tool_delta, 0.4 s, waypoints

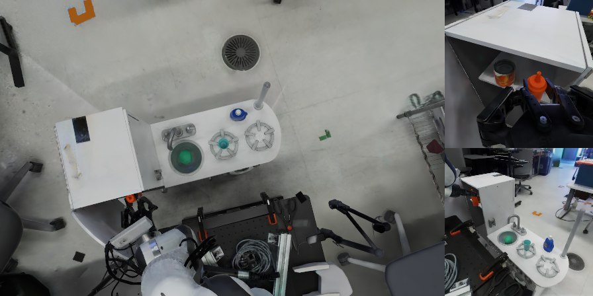R -332 1175 -98, -47 48 74, 82 -8 57, 35. Camera 1503, -1 100 7, 100 1 0

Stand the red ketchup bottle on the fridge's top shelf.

R506493548493499504465
